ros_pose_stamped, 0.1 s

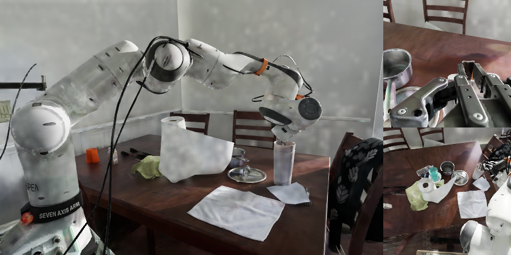R 845 -227 260, 75 54 -38, 58 -82 -3, 15. Camera -118 -631 478, 68 70 -20, 71 -70 -3
pose: {position: {x: 0.8454, y: -0.2273, z: 0.2598}, orientation: {x: -0.793, y: -0.244, z: -0.529, w: 0.179}}
gripper: {position: 0.0147}

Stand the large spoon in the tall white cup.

pose: {position: {x: 0.8488, y: -0.2309, z: 0.2212}, orientation: {x: -0.795, y: -0.246, z: -0.530, w: 0.162}}
gripper: {position: 0.0000}
